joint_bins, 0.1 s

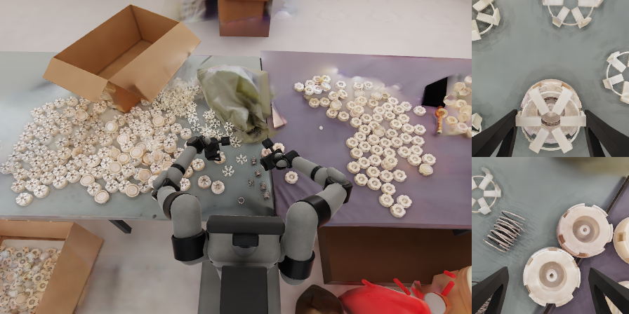R joints -50 36 -71 -77 64 25 0, 525 -125 50, 46 33 -82, 58 -81 0, 73. L joints -35 25 -35 -70 -15 20 -66, 554 131 39, 7 -42 -91, -99 -16 0, 59. Camera -188 19 1233, 52 1 -85, 3 -100 0

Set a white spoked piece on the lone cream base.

128 128 128 128 128 128 128 208 128 127 128 129 127 127 128 153
